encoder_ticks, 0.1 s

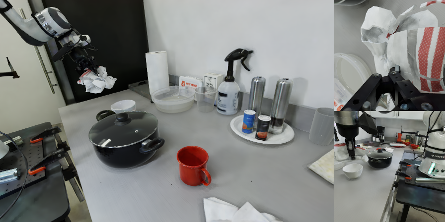R joints 51 6 -17 -139 -37 138 28, 439 211 217, 23 -35 -91, -51 75 -42, 53. Camera 248 -681 409, 51 74 -44, 80 -60 -9
2630,2115,1852,472,1628,3613,2370,53

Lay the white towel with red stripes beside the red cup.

2601,2077,1824,453,1596,3618,2328,14
